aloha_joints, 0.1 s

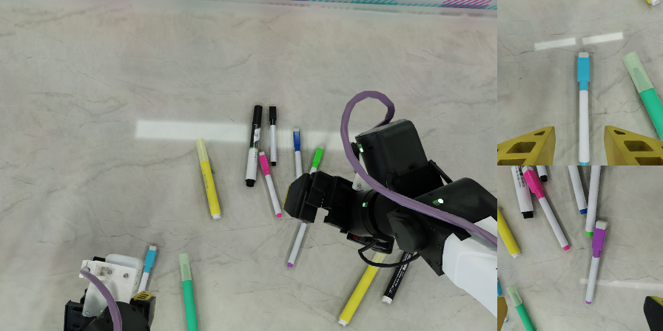R joints 26 97 66 -37 -17 41, 326 -99 94, 20 42 -89, -17 -87 -45, 93. L joints -48 60 24 -23 -23 -33, 206 172 58, 60 -8 -80, -15 -99 -1, 33. Camera 149 3 755, 35 1 -94, 4 -100 0
[-0.844, 1.051, 0.410, -0.401, -0.407, -0.579, 0.35, 0.448, 1.699, 1.160, -0.644, -0.303, 0.722, 1.00]

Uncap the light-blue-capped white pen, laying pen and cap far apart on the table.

[-0.846, 1.067, 0.396, -0.367, -0.405, -0.580, 0.35, 0.448, 1.699, 1.160, -0.644, -0.303, 0.722, 1.00]
